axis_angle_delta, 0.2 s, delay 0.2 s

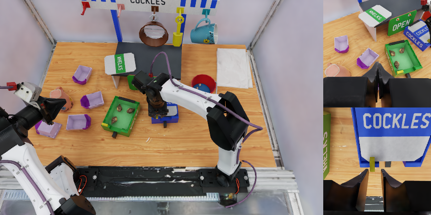R 250 -35 80, 24 -1 -97, 6 -100 3, 23. L 215 294 260, 84 -50 -22, -52 -86 -1, 0. Camera -112 -39 855, 46 -1 -89, 0 -100 2

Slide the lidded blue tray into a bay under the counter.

right position: -0.8 -0.4 3.1; rotation: 0.18 -0.98 -0.07 25.3; gripper: 3.2
left position: 0.0 0.0 0.0
